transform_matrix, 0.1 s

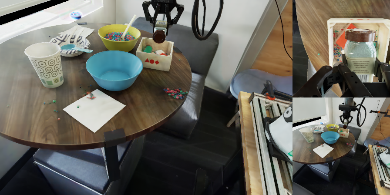R 516 -111 126, -4 -3 -100, 98 17 -5, 42. Camera 366 515 372, 20 -72 -67, -93 -34 9
matrix: -0.176 0.983 -0.044 0.516 0.984 0.174 -0.031 -0.111 -0.023 -0.049 -0.999 0.126; gripper: 0.042

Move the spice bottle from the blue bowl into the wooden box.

matrix: -0.186 0.983 -0.009 0.518 0.983 0.186 0.000 -0.115 0.002 -0.009 -1.000 0.118; gripper: 0.002
